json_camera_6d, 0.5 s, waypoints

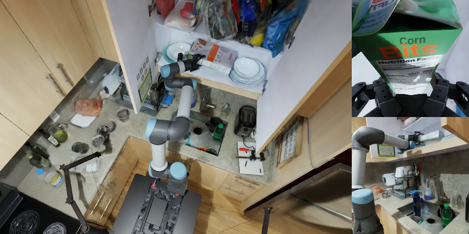R 184 -385 1396, 90 -32 29, 10 -50 -86, 63. Camera 1876, 0 -54 -84
{"arm": {"position": [0.184, -0.385, 1.396], "rotation": [-0.424, -0.801, 0.422, 0.096, -0.503, -0.859], "gripper": 0.063}}

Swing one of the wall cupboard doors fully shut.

{"arm": {"position": [0.183, -0.383, 1.399], "rotation": [-0.424, -0.801, 0.422, 0.096, -0.503, -0.859], "gripper": 0.085}}
